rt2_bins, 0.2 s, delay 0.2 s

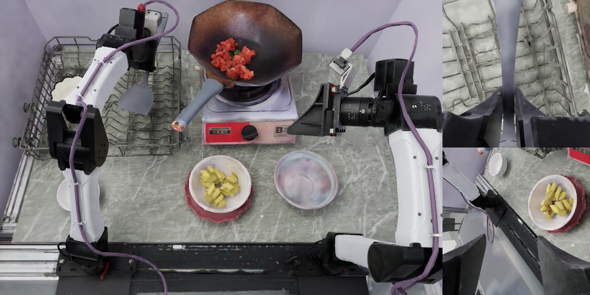R 214 -167 340, 32 84 -43, 45 -54 -71, 58. L 541 200 160, 66 -16 -73, -23 -97 0, 13. Camera -179 23 956, 48 -4 -87, -1 -100 4

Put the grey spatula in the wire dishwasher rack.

0 128 128 128 128 128 128 87 128 128 113 128 127 127 255
